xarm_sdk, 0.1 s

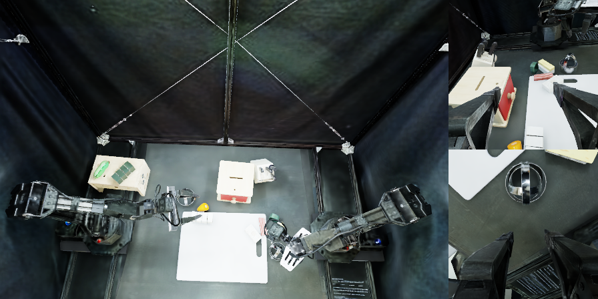R -86 -257 134, 0 1 -100, 80 -60 -1, 35. L 55 93 232, 16 -97 -18, -98 -14 -10, 60. Camera -218 12 1255, 44 -1 -90, 3 -100 2
right.set_servo_cartesian([-86.0, -257.0, 134.4, -179.7, -0.2, 53.1])
right.set_gripper_position(498)
left.set_servo_cartesian([55.3, 93.1, 231.5, -150.3, -78.1, -111.0])
left.set_gripper_position(850)

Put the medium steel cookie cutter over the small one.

finish()
